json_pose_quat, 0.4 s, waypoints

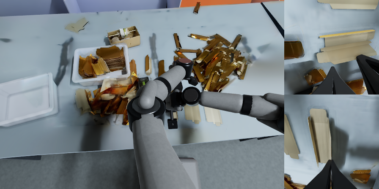R 412 76 52, 22 -20 -96, -2 98 -21, 0. L 479 70 76, -30 0 -95, -95 0 30, 0. Camera 147 223 757, 43 0 -90, 0 -100 0
{"right": {"position": [0.412, 0.076, 0.052], "rotation": [0.107, -0.022, 0.989, -0.102], "gripper": 0.000}, "left": {"position": [0.479, 0.070, 0.076], "rotation": [0.105, 0.699, -0.699, -0.107], "gripper": 0.000}}

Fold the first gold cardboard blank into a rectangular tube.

{"right": {"position": [0.410, 0.100, 0.037], "rotation": [0.104, -0.021, 0.990, -0.095]}, "left": {"position": [0.482, 0.075, 0.070], "rotation": [0.100, 0.703, -0.697, -0.100]}}
